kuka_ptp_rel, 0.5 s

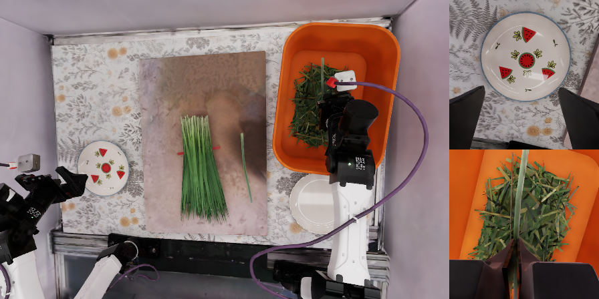R joints 0 123 104 -27 -10 -9, 560 -279 118, 68 18 -71, 24 -97 -1, 3. L joints 29 75 67 -49 6 10, 273 441 173, 53 16 -83, 30 -95 0, 87. Camera 477 -119 872, -10 14 -99, 9 -98 -15

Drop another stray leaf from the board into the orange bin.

R: PTP_REL {A1 -0.09, A2 0.26, A3 0.25, A4 0.13, A5 -0.31, A6 -0.23}
R: GRIP(19.6)
L: GRIP(87.8)
